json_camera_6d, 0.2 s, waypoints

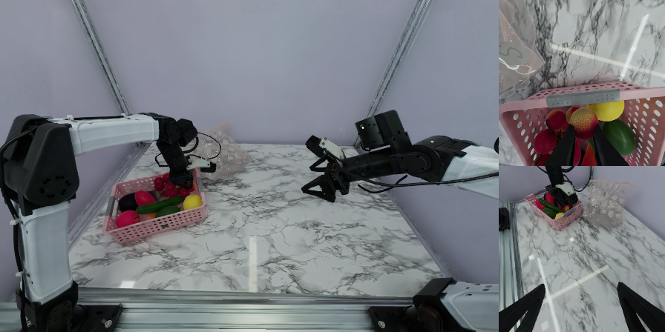R 166 33 505, -70 25 67, 46 -56 68, 92. L -213 68 661, 12 73 67, 25 63 -73, 24. Camera 574, 2 -76 -65
{"right": {"position": [0.166, 0.033, 0.505], "rotation": [-0.548, -0.788, -0.281, 0.461, -0.565, 0.685], "gripper": 0.092}, "left": {"position": [-0.213, 0.068, 0.661], "rotation": [0.961, -0.257, 0.104, 0.249, 0.633, -0.733], "gripper": 0.024}}

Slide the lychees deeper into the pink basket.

{"right": {"position": [0.166, 0.033, 0.505], "rotation": [-0.547, -0.788, -0.281, 0.461, -0.564, 0.685], "gripper": 0.093}, "left": {"position": [-0.226, 0.069, 0.660], "rotation": [0.960, -0.252, 0.119, 0.256, 0.630, -0.733], "gripper": 0.019}}
